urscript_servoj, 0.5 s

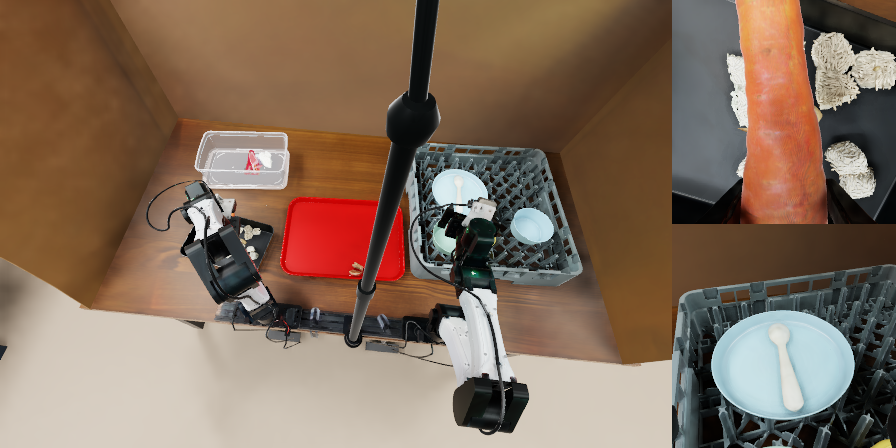R joints -2 38 27 -7 12 4, 291 -293 243, 92 -22 -32, -24 -97 0, 94. L joints 40 84 52 -50 5 31, 220 403 95, 18 2 -98, 13 -99 0, 35. Camera -178 43 992, 47 3 -88, 9 -100 1
servoj([-0.0403, 0.6706, 0.4659, -0.1187, 0.2043, 0.0667]) # right
rq_move(2) # right
servoj([0.6941, 1.4609, 0.9002, -0.8658, 0.0906, 0.5485]) # left
rq_move(161) # left

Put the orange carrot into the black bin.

servoj([-0.0354, 0.6866, 0.4486, -0.1156, 0.2092, 0.0702]) # right
rq_move(1) # right
servoj([0.9032, 1.7495, 0.9495, -0.6141, 0.1088, 0.5913]) # left
rq_move(255) # left
